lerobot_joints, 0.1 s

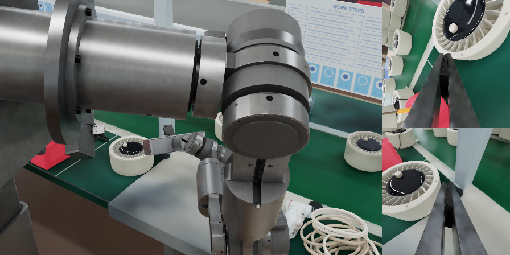R joints 114 -82 -96 -63 35 36 -35, 658 -108 100, 66 56 -51, 62 -78 -5, 0. L joints 57 89 -23 -67 15 68 -9, 609 72 108, 71 -18 -68, -69 -32 -65, 0. Torso joints 137. Base. Camera -476 -575 887, 82 27 -51, 31 -95 0
{"right_j1.pos": 114.2, "right_j2.pos": -82.2, "right_j3.pos": -96.1, "right_j4.pos": -62.7, "right_j5.pos": 34.7, "right_j6.pos": 35.5, "right_j7.pos": -34.8, "right_grip.pos": 0, "left_j1.pos": 56.9, "left_j2.pos": 88.5, "left_j3.pos": -23.1, "left_j4.pos": -66.7, "left_j5.pos": 14.8, "left_j6.pos": 68.0, "left_j7.pos": -9.4, "left_grip.pos": 0, "t1.pos": 137.2, "forward.pos": 0.0, "left.pos": 0.0, "turn_left.pos": 0.0}

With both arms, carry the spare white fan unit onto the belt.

{"right_j1.pos": 114.2, "right_j2.pos": -82.2, "right_j3.pos": -96.1, "right_j4.pos": -62.7, "right_j5.pos": 34.7, "right_j6.pos": 35.5, "right_j7.pos": -34.8, "right_grip.pos": 0, "left_j1.pos": 56.9, "left_j2.pos": 88.6, "left_j3.pos": -23.1, "left_j4.pos": -66.7, "left_j5.pos": 14.8, "left_j6.pos": 68.1, "left_j7.pos": -9.4, "left_grip.pos": 0, "t1.pos": 137.2, "forward.pos": 7.7, "left.pos": -2.4, "turn_left.pos": 0.7}
